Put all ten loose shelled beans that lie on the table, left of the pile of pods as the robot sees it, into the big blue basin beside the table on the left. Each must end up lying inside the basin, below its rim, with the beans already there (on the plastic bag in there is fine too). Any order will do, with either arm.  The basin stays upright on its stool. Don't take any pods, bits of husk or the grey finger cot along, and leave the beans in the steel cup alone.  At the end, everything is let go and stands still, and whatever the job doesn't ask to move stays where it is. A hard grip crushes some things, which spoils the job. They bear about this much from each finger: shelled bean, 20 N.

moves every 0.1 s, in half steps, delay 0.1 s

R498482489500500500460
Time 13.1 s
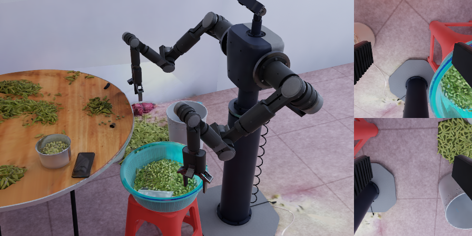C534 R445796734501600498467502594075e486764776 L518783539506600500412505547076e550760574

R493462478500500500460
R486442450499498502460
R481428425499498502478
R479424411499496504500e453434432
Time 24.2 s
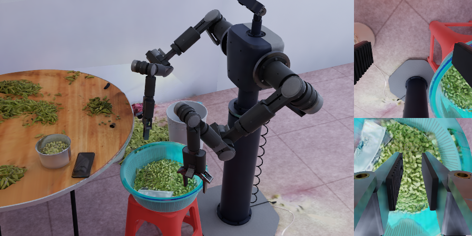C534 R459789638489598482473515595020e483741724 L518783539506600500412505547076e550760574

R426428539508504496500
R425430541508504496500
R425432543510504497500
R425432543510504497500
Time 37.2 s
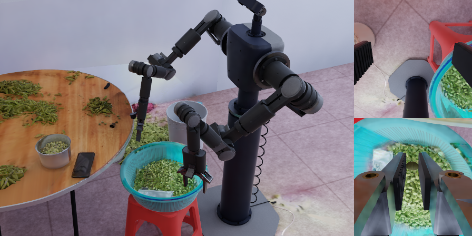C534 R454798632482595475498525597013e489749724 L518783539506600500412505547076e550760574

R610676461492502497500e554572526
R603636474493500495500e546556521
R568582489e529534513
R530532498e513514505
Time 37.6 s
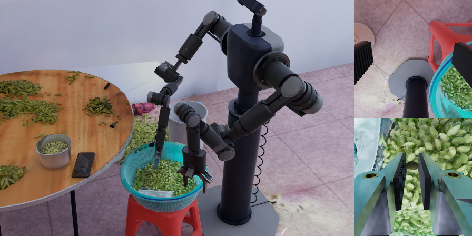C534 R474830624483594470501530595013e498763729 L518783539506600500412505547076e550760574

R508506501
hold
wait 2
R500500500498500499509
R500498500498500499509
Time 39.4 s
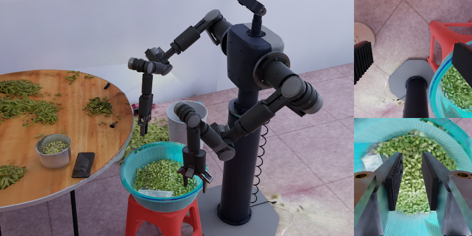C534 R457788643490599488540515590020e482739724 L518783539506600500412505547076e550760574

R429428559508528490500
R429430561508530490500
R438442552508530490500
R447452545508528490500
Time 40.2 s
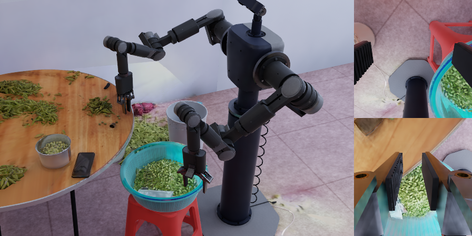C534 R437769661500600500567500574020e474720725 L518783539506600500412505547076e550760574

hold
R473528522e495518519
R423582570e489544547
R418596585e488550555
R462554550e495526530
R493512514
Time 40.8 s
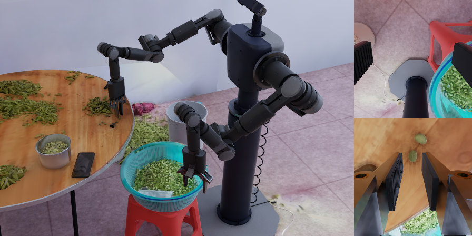C534 R425783673500600500567500574020e472726732 L518783539506600500412505547076e550760574

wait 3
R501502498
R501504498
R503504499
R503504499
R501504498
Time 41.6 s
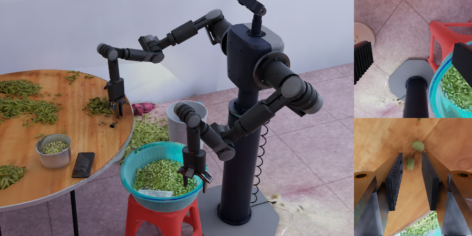C534 R425785674500600500568500574020e472727732 L518783539506600500412505547076e550760574

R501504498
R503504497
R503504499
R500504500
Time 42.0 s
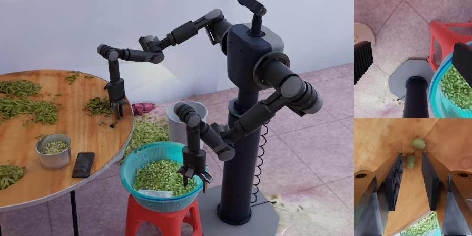C534 R425785673501600500567500574020e472727732 L518783539506600500412505547076e550760574

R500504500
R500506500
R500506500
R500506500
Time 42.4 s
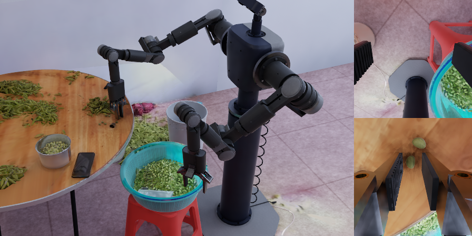C534 R425786673500600500567500574020e472728732 L518783539506600500412505547076e550760574

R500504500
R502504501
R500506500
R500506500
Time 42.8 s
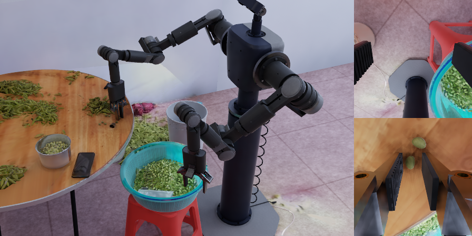C534 R425787673501600500567500574020e473728732 L518783539506600500412505547076e550760574

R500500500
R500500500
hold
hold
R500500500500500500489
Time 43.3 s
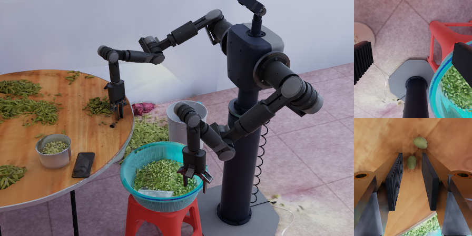C534 R425787673500600500568500574020e473729732 L518783539506600500412505547076e550760574

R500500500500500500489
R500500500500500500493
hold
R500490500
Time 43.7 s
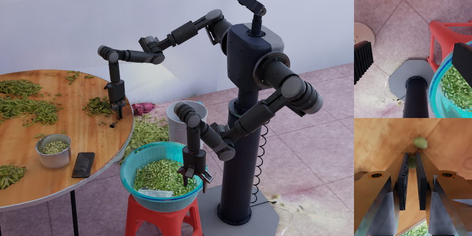C534 R425787673500600500568500574008e473728732 L518783539506600500412505547076e550760574

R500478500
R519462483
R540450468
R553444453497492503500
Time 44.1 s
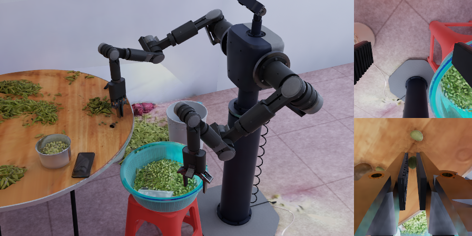C534 R428782671501600500568499573008e473727731 L518783539506600500412505547076e550760574

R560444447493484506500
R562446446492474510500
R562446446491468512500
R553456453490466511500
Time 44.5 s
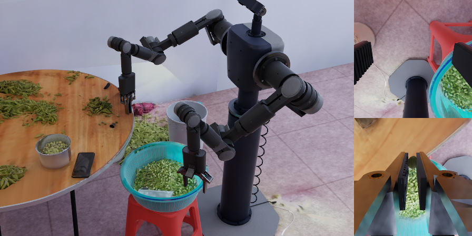C534 R441770660496600495557506582008e475726726 L518783539506600500412505547076e550760574

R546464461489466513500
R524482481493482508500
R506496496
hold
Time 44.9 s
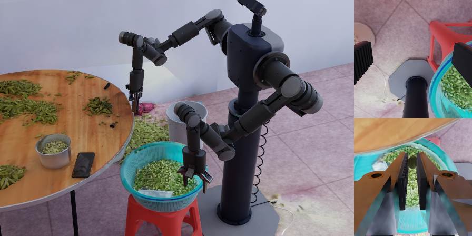C534 R449763653490599487539515591008e476728725 L518783539506600500412505547076e550760574

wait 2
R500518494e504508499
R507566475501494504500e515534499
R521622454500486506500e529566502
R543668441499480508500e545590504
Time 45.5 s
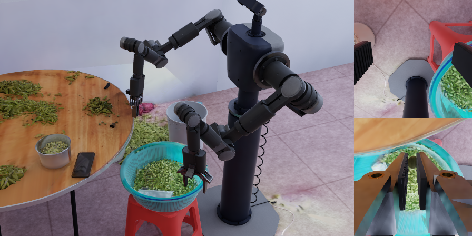C534 R449773650488598487536517592008e478733726 L518783539506600500412505547076e550760574

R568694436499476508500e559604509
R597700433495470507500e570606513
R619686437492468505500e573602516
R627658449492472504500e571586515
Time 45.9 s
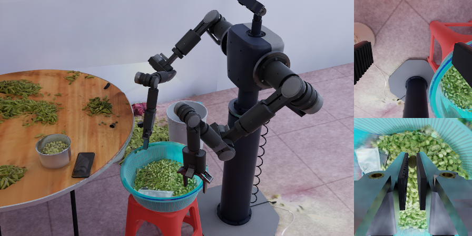C534 R463812635484597480517523596008e490753728 L518783539506600500412505547076e550760574

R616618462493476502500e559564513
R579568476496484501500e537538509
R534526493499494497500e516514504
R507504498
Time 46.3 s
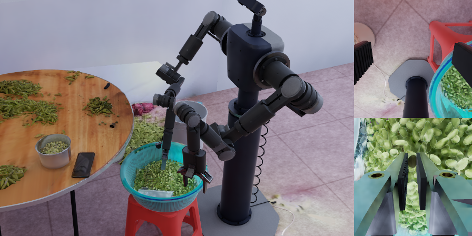C534 R482832628486595473502527596008e500765730 L518783539506600500412505547076e550760574

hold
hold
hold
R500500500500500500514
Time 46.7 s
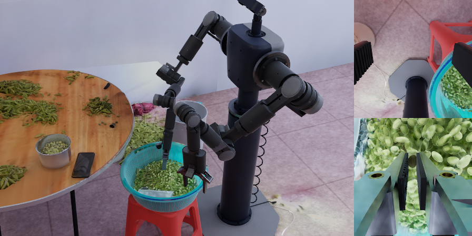C534 R482832627486595473502527596008e500765730 L518783539506600500412505547076e550760574

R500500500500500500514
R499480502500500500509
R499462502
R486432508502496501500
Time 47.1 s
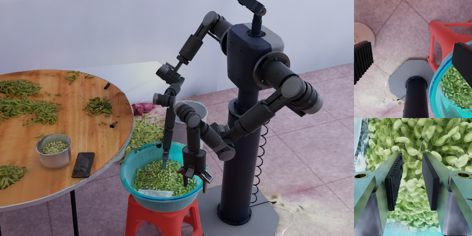C534 R482830627486595473502527596020e499764730 L518783539506600500412505547076e550760574

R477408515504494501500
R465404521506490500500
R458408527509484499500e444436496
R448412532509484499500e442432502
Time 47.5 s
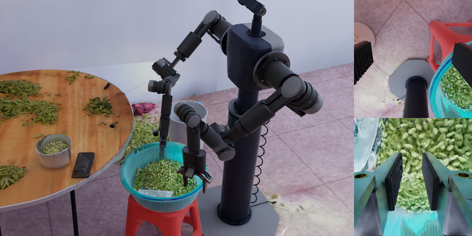C534 R479812631489597476494523597020e492756728 L518783539506600500412505547076e550760574

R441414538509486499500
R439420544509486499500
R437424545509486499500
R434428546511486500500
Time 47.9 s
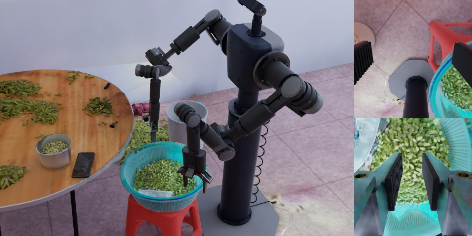C534 R468795640494598482482516597020e482742729 L518783539506600500412505547076e550760574

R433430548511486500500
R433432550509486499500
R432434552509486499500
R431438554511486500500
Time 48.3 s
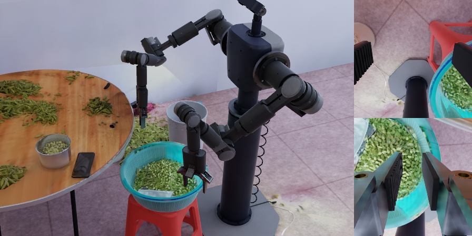C534 R455781651497599490469509595020e474729731 L518783539506600500412505547076e550760574

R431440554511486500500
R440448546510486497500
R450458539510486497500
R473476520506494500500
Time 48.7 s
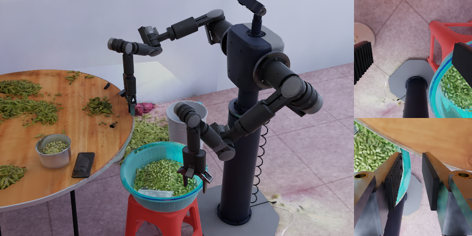C534 R442770661500600498457502590020e470717732 L518783539506600500412505547076e550760574

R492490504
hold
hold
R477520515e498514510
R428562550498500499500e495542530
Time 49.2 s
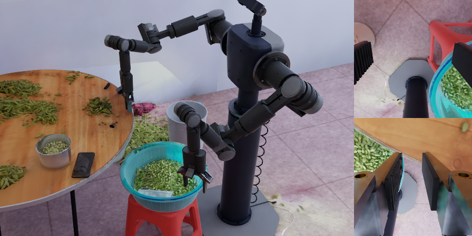C534 R439768663499600499456500590020e469715733 L518783539506600500412505547076e550760574

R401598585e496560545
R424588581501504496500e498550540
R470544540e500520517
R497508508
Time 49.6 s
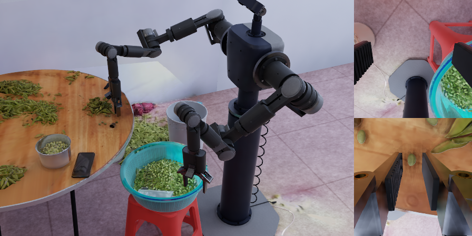C534 R423784678500600500457500590020e468723739 L518783539506600500412505547076e550760574

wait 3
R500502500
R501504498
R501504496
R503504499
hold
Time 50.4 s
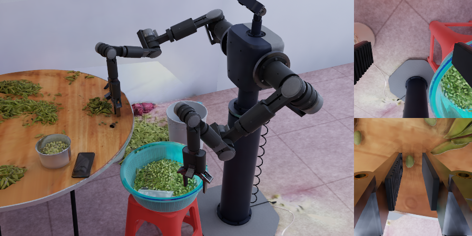C534 R423785678501600500457500590020e469723739 L518783539506600500412505547076e550760574

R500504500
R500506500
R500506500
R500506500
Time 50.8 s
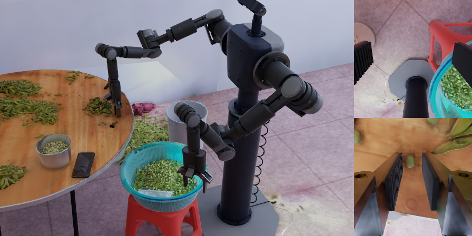C534 R423786678501600500457500590020e469724739 L518783539506600500412505547076e550760574

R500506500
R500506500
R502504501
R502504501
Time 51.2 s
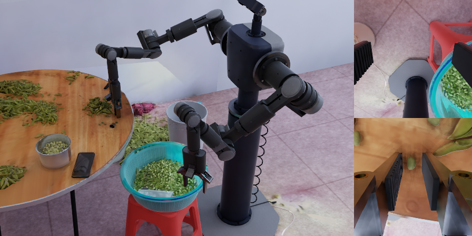C534 R423787678501600500457501590020e469724740 L518783539506600500412505547076e550760574

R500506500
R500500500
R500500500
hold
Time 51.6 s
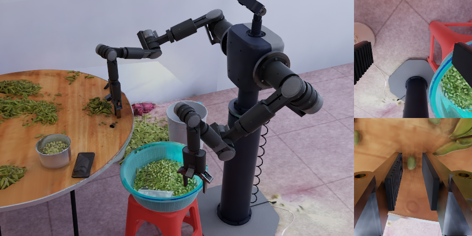C534 R423787678500600500457501590021e469724740 L518783539506600500412505547076e550760574

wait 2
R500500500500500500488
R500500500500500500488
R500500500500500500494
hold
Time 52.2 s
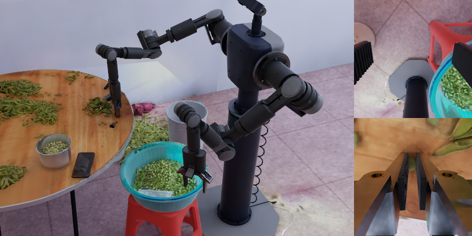C534 R423787678500600500457500590008e469724739 L518783539506600500412505547076e550760574

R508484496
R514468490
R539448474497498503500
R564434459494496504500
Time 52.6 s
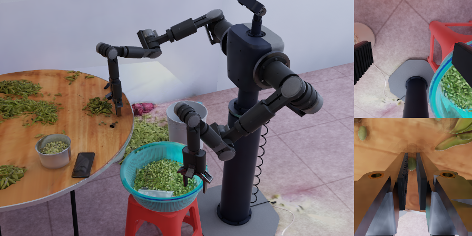C534 R426783676500600500457500590008e469724739 L518783539506600500412505547075e550760574

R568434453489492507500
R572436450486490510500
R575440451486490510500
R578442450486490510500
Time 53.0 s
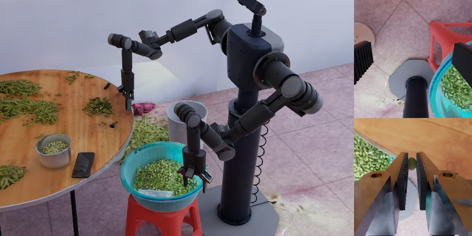C534 R441768666495600491452505588008e470725737 L518783539506600500412505547075e550760574

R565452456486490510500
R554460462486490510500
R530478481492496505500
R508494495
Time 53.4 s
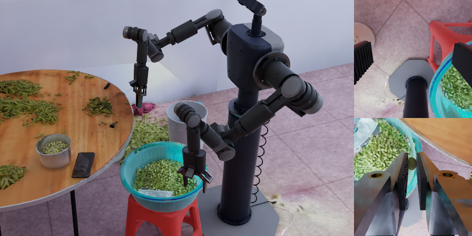C534 R454759658489598481446510584008e471727735 L518783539506600500412505547075e550760574

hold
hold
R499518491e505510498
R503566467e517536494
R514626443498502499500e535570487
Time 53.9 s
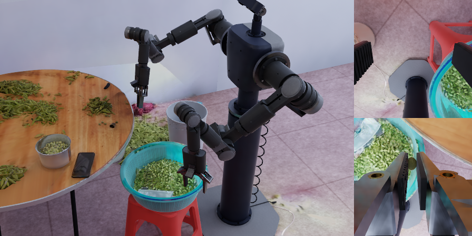C534 R454761655489597480446511584008e473730734 L518783539506600500412505547075e550760574

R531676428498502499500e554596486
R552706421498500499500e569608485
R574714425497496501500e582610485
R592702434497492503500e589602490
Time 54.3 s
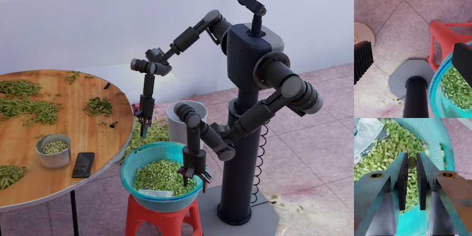C534 R460798639486596477447512584008e484748731 L518783539506600500412505547075e550760574

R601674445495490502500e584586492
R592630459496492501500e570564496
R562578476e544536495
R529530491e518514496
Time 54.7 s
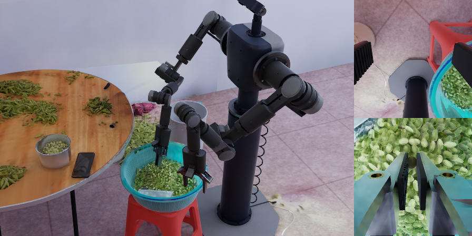C534 R477830628485595473442513580008e499764730 L518783539506600500412505547075e550760574

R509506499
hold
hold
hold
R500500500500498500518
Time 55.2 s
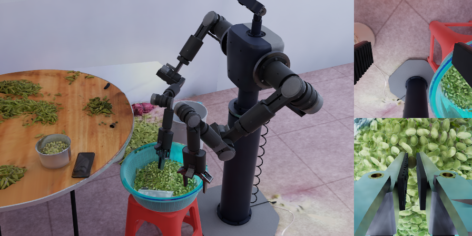C534 R479832627485595473442514580008e501765730 L518783539506600500412505547075e550760574

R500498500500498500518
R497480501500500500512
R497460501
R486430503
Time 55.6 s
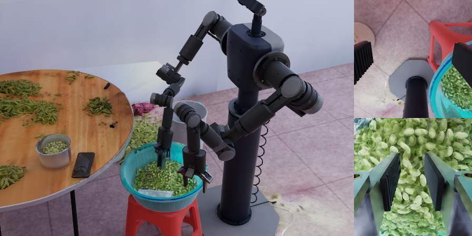C534 R479830628485595474442513580025e500764729 L518783539506600500412505547075e550760574

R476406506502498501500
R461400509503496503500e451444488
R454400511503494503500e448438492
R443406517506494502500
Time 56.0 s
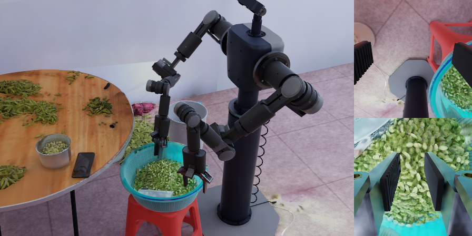C534 R474811630486596475440512579025e493756727 L518783539506600500412505547075e550760574

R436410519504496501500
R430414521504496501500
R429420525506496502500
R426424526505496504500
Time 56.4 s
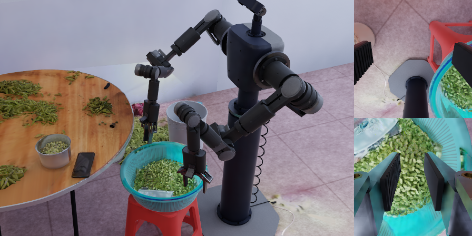C534 R462793634487597478437509577025e484744726 L518783539506600500412505547075e550760574

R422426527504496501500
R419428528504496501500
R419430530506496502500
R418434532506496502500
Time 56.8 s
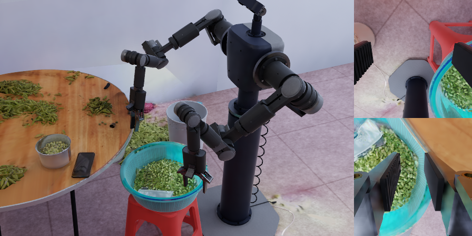C534 R446779640486597482434505575025e477730726 L518783539506600500412505547075e550760574

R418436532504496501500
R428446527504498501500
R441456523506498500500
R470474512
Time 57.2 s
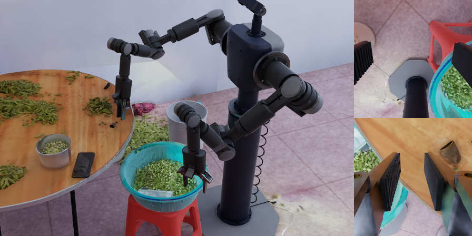C534 R430768647487598486432501573025e473718726 L518783539506600500412505547075e550760574

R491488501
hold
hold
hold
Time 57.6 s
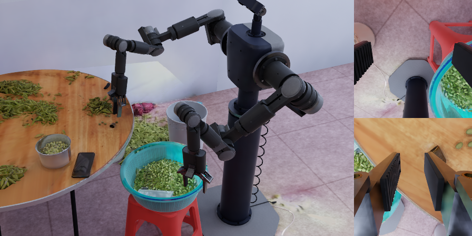C534 R427765648487598487432500573025e472713725 L518783539506600500412505547075e550760574

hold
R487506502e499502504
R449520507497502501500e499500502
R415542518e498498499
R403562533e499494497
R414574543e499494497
